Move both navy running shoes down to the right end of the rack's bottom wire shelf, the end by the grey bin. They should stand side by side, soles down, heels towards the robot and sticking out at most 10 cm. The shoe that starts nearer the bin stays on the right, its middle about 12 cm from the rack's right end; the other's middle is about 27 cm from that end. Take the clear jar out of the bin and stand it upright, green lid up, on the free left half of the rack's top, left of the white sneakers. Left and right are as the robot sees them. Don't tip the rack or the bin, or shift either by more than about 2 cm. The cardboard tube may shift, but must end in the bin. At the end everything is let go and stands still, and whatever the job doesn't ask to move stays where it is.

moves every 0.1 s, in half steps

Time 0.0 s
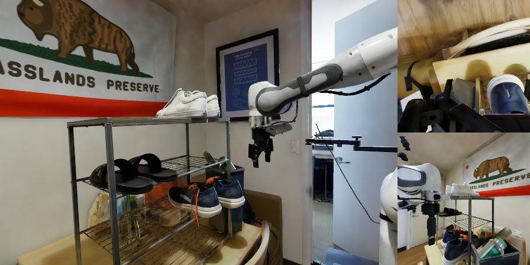C502 R564550457507599509423511437088e639469362

R471504493505498505500
R442508485509496512500
R415512476512496517500
R430512476509498514500
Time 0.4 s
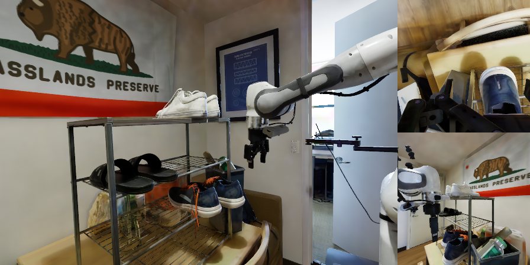C502 R556551456502599514424511435088e639469362

R428512473511498515500
R422512474511498517500
R410512471512498521500
R430510476509498516500
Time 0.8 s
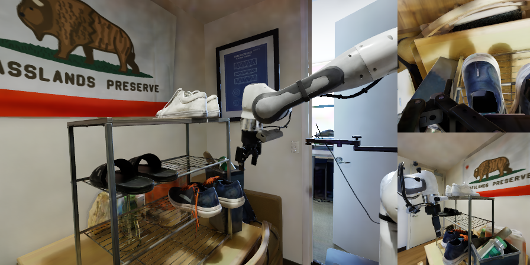C502 R545552453495598520425509434088e639469362

R428512475509498516500
R423512476510498519500
R410514471512498521500
R430512476509498516500
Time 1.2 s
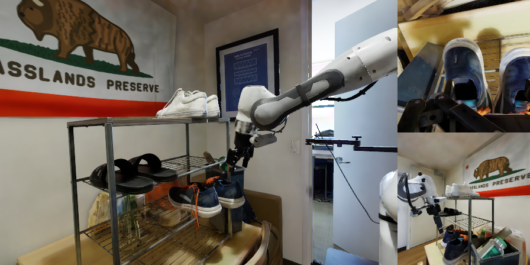C502 R534553449486596526426507433088e637469362

R428514473509498516500
R423512476510498519500
R418512475512498521500
R433512478509498516500
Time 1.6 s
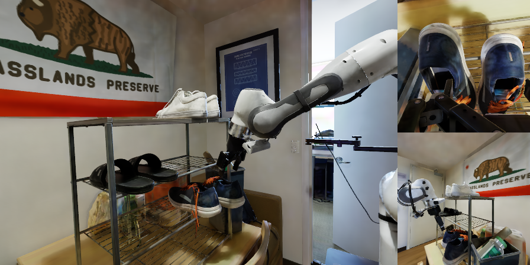C502 R523555446477593530427503432088e635469363

R442512483507498514500
R450508486508500512500
R453506489508500510500
R460506489508500510500
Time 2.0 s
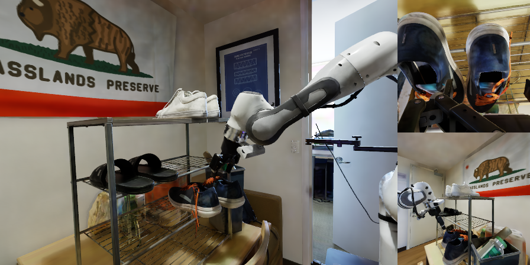C502 R515556443471590532427501431088e632469364

R465506492506500508500
R473506494507500506500
R477504495505500505500
R478504497505500505500
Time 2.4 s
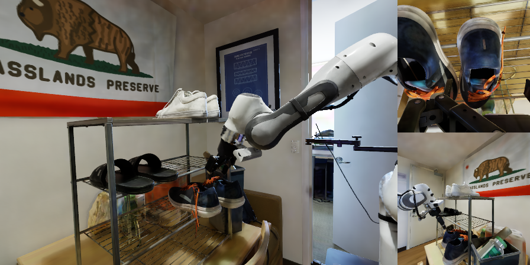C502 R511557442468588534428500431088e630469365

R478502497505500505500
R480504497505500505500
R486502499
R492502500
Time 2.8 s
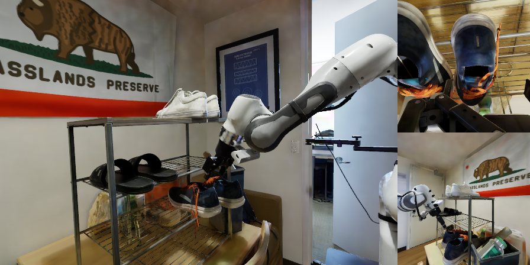C502 R508557441466587534428499430088e629468365

R495502503
R497500503
R499500504
hold
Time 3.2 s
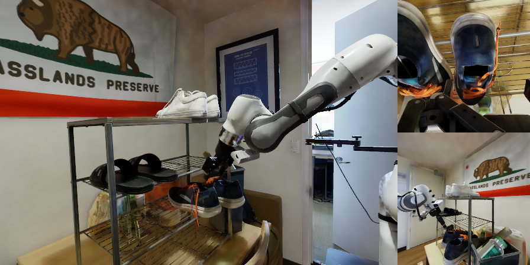C502 R508557441466587535428499431088e629468365

hold
hold
hold
hold
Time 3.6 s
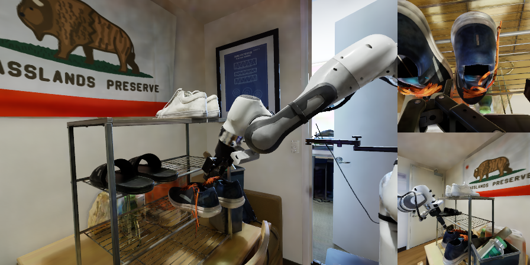C502 R508557442466587536428500431088e629468365

hold
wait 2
R486520517
R472540535
R463550543
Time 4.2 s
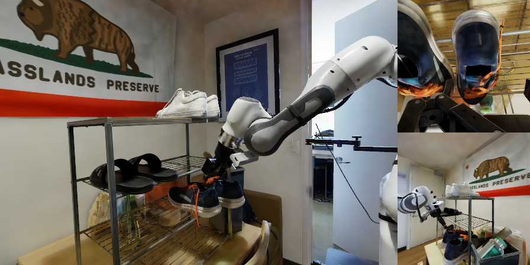C502 R507560444465586536428500431088e627469367

R454562549
R447566553
R453550543
R457550537
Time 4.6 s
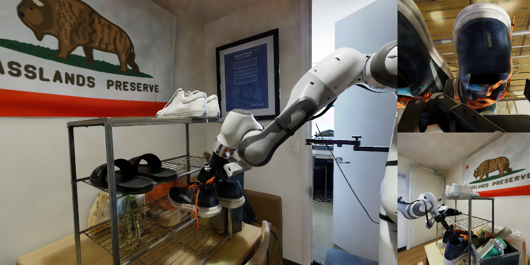C502 R502569450466587536428500431088e618469375

R460546532
R465540527
R470538524
R473534520
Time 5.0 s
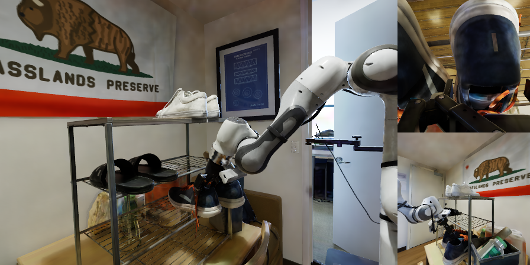C502 R499576453466587536428500431088e612471380

R477528519
R479522518
R484514515
R487510513
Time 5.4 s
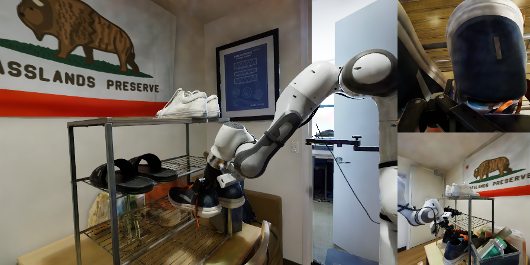C502 R497580454465587535428500431088e609472384

R489512514
R491514514
R491516514
R491512514
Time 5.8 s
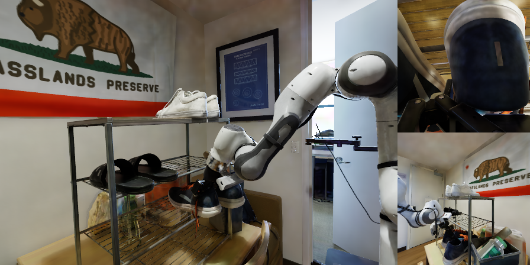C502 R496582454465587535428499431088e608472385

R493506513
R493502513
R495498513
R495498513
R495498511
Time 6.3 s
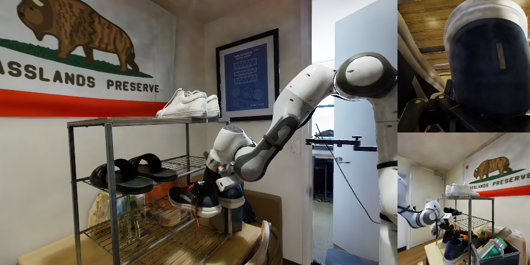C502 R496583455465587535428499431088e607473386

R496498509
R495500505
R496500501
R497500497
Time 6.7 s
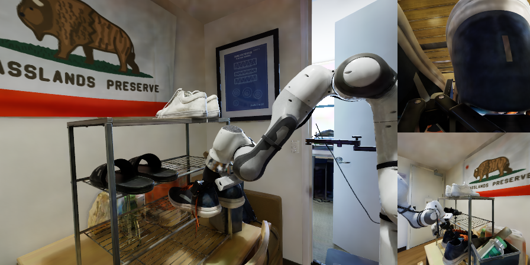C502 R496583456465587536428500431088e607473386

hold
hold
hold
hold
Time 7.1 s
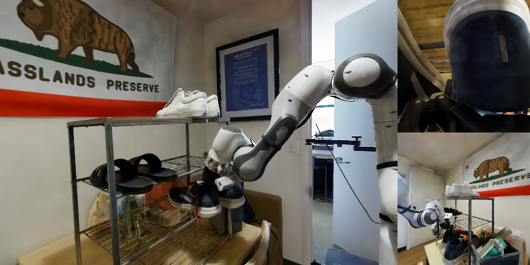C502 R495583455465587536428500431088e607473386

hold
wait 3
R502500498500500500460
R502498498500500500460
R502498498500500500460
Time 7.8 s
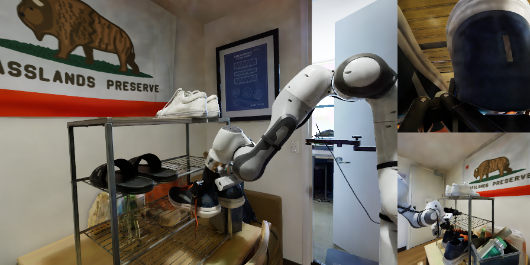C502 R495583456465587536428500431080e607473386

R502500498500500500460
R505494495500500500460
R508490492500500500460
R518470484
R527450473
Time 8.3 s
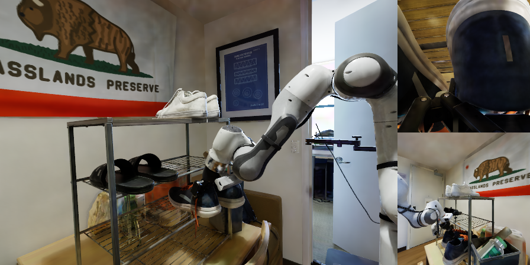C502 R496582455466587536428500431080e607473386

R527452473
R522456476
R518466484
R512476491
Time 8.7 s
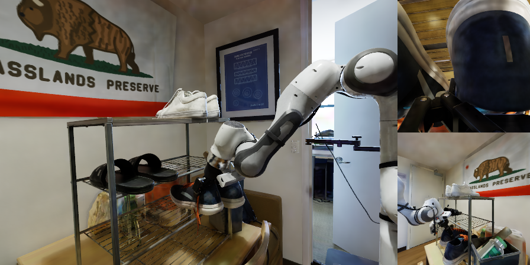C502 R498579453466587536427500432080e610472383

R510480494
R508482494
R505482495
R505486497
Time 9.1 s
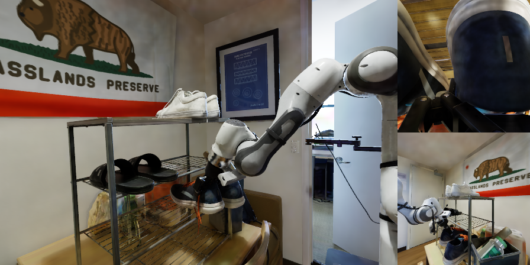C502 R498577452466587535428500431080e611471381

R504492499
R504498501
R501502504
R499502504
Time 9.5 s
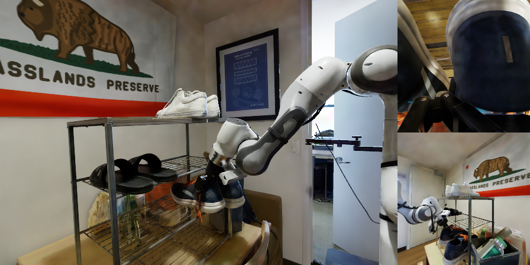C502 R499576452465587536428500431080e613471380

R497502503
R496502501
R496502501
R496502501
R496502501
R496502501
R496502501
R515500479500498500490
R535498457500496500490
R554494436500494500490
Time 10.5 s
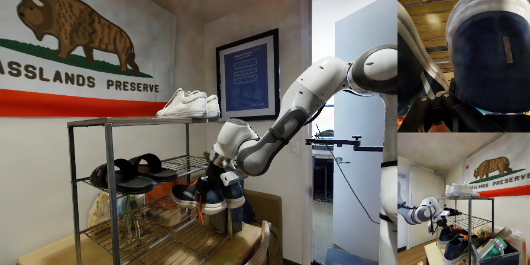C502 R501577450466587535428500430080e614470379

R555488439502494500490
R561482432502494502490
R566478427502492502490
R572480420501492504490
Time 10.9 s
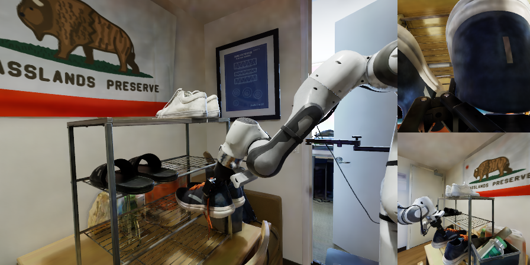C502 R508577441466588533431501428080e620469372

R560480434503494505490
R566480435502494502490
R569480434500494502490
R576480427498494500490
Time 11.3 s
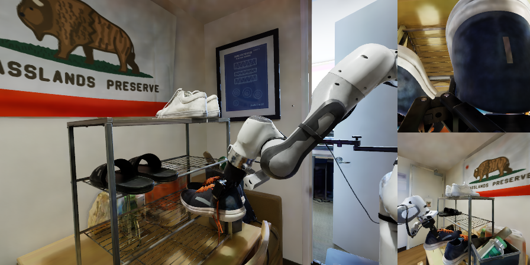C502 R516576432465588532433501426080e630469364

R565482439
R572480438495496497490
R576478437491494494490
R583478433488494491490
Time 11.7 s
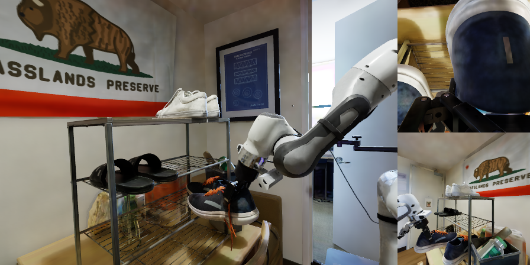C502 R525575424468590529434501425080e641470358

R568478444491496494490
R571486442488496489490
R575496439483496486490
R583504435480494481490
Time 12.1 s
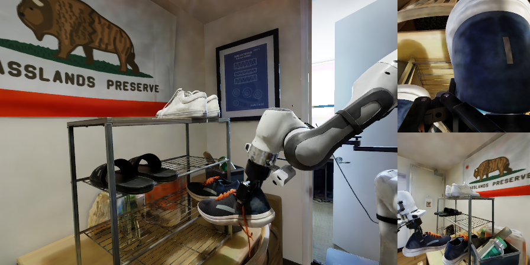C502 R536575416476594523435502424080e652473355

R561500450484494488490
R537524465486494491490
R518552475486494491490
R508580481484494488490
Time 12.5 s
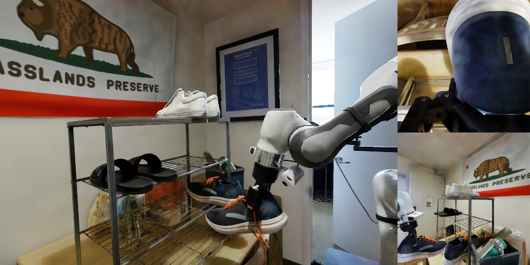C502 R542579411482597516437501422080e655474355

R501566486488496491490
R474566504489496495490
R450562519492496498490
R436568530492498500490
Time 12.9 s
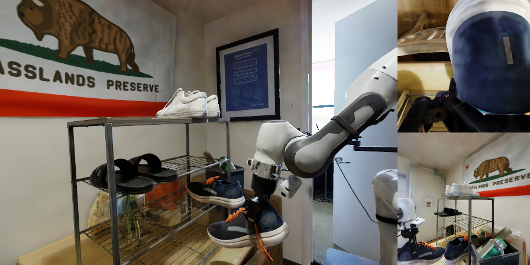C502 R542589411486598512438501421080e647471360

R440554529494498499490
R432550538
R424546546
R415546556
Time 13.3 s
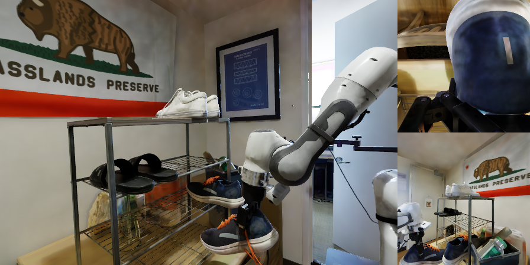C502 R534596415487599510439499421080e633469368

R429538551
R428542555
R427546559
R422550564
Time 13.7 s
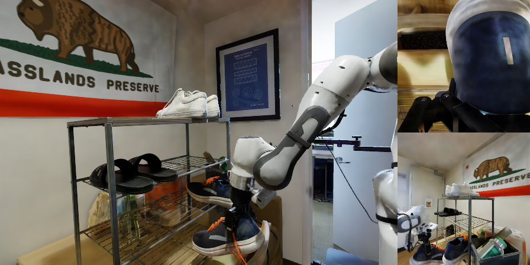C502 R525601421487599509439499421080e620469374

R434544555
R432550556501500504490
R431554558502500509490
R426560561506500512490
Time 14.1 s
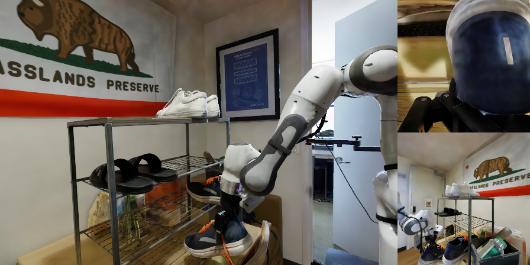C502 R517607428484598509439498421080e608472381

R441552552505502507490
R439556552510502510490
R434556555513500515490
R434558557516500518490
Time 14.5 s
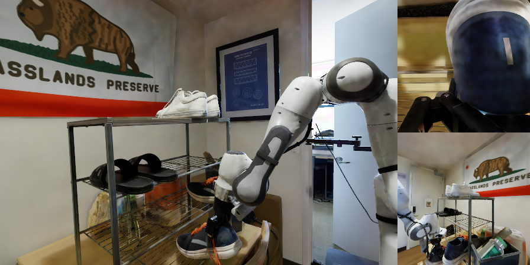C502 R509615434478597513439497421080e598477386

R432562556521502523490
R430564554525502526490
R446550537520502519490
R448548531519500517490
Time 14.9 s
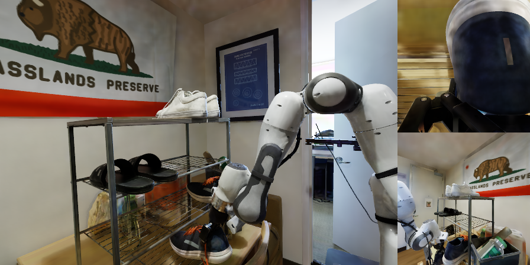C502 R501623441468592522439498421080e586483389

R450540530517500516490
R450534532516500518490
R458530529515500516490
R466530525510502510490
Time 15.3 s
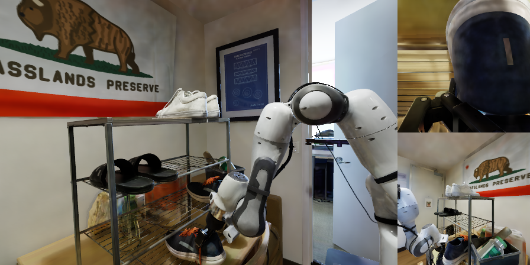C502 R496627444462588528439499421080e578489389

R471526520507502506490
R474522517505502505490
R476518517505502505490
R478516515505502505490
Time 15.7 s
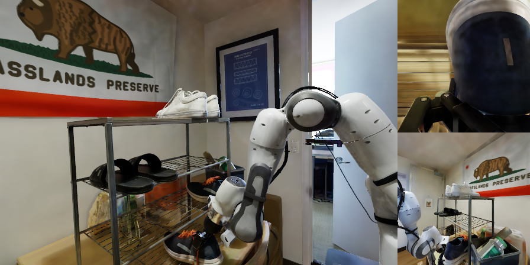C502 R494631446461587529439499421080e574493390

R480516514505502503490
R480516514505502503490
R483514512
R486512509
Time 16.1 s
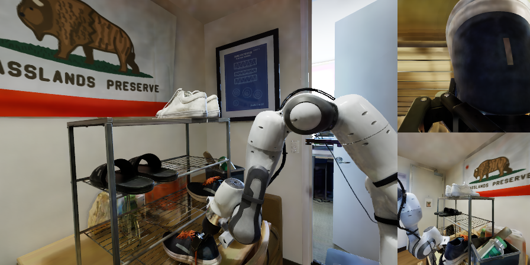C502 R492632447461587530439500421080e573494390

R490512508
R490512506
R492512506
R492510506
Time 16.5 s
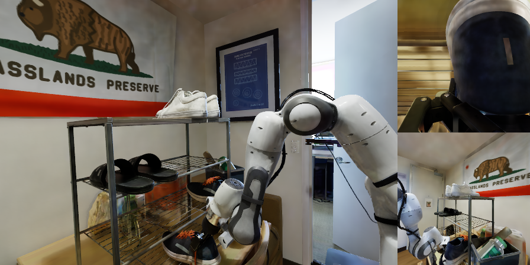C502 R492632448460587531439500421080e572495390

R493510505
R495510505
R497508503
R497508503
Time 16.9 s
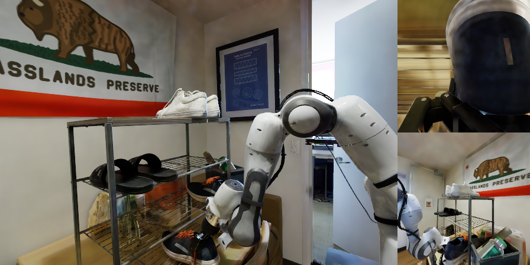C502 R491632448460586532438500421080e571496389

R500508502
R500508502
R500508502
R500508502
R502508502
R502508502
R502506502
R502506502
R502506502
R502506502
R502506502498500500514
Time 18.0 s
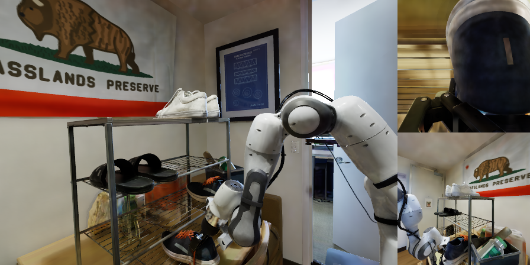C502 R491632448460586532438500421080e571496389

R502506502498500500508
R502506502498500500508
R502506500
R510488492
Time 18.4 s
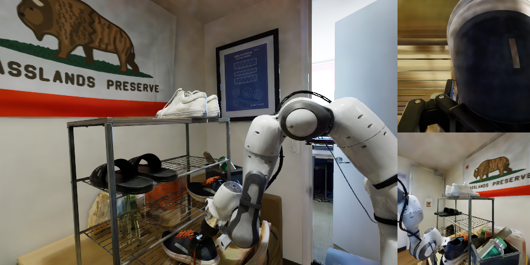C502 R490634449460586532438500422088e570497389

R516472485
R531442474
R543414463
R565380451492498498500
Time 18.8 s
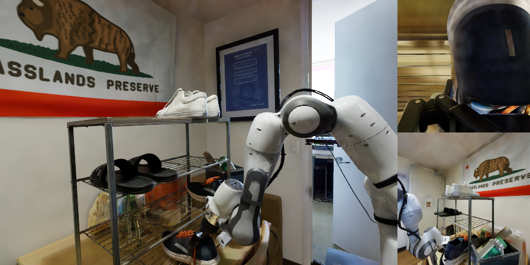C502 R491629449459585532438499422088e573494389

R582358439487496495500
R577386444487494493500
R587388442486492491500
R596394440484490488500
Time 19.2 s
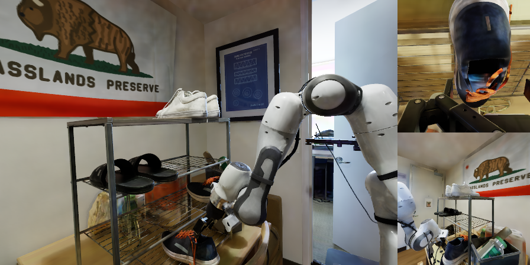C502 R497615444459587527437495423088e587482387

R600396439483488486500
R603390444485488484500
R612378450487486485500
R620374450489484485500
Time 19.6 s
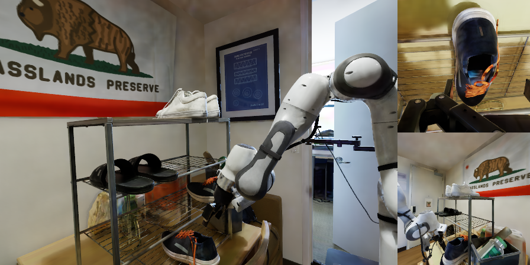C502 R506600439463591518439491422088e606473384

R599404453492486488500
R602404468496484491500
R609404482499484494500
R617398508503480497500
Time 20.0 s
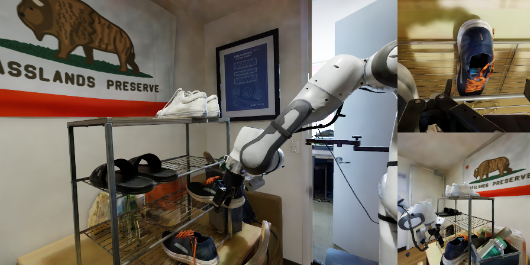C502 R516586438465593514443491418088e621469373

R623390528508478500500
R620390542511476505500
R615394545513476507500
R596402557514478509500
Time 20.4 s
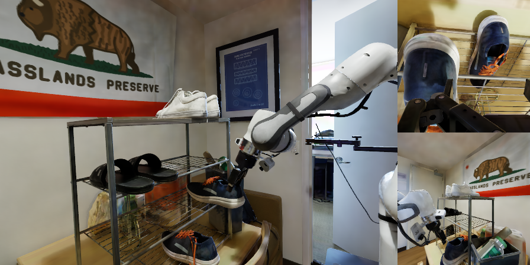C502 R530570450462591517450495413088e635469366

R577410567514480509500
R548434558511484507500
R525456543507488504500
R508474527503492503500
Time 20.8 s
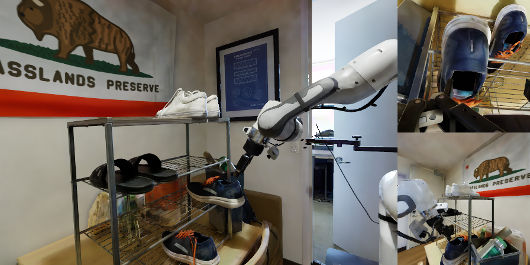C502 R537560461457588521454499411088e640469364

R500486516502492502500
R499492514500492500500
R499494512500494500500
R500494510500494500500
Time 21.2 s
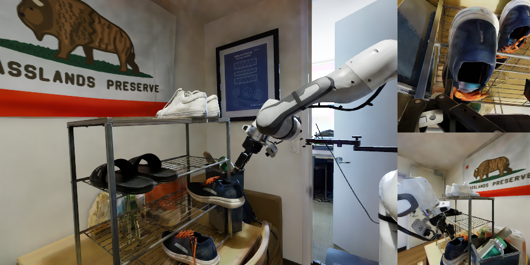C502 R536558465456587522454500411088e639469366

R498494508500494500500
R501494506500494502500
R501494506500494502500
R502496500500494500500
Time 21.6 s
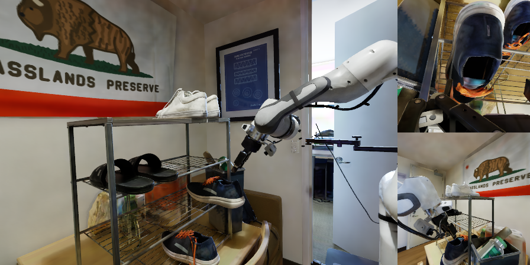C502 R536557468456587523454500411088e638469367

R501498494500494500500
R500500490498494500500
R503500488498494500500
R503500488498494500500
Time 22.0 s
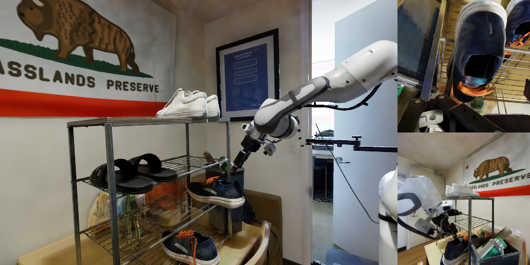C502 R535557468456587523454500411088e638469368

R503500486498494500500
R503500486498494500500
R503500488
R502498490
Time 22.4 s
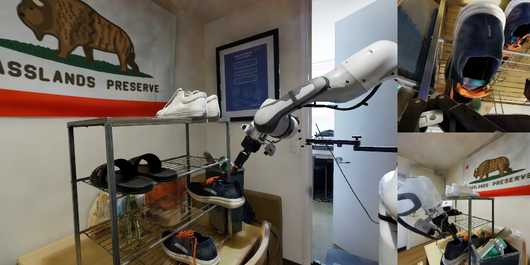C502 R535557467456587522456500410088e638469368

R502496492
R503496495
R503496495
R503496497
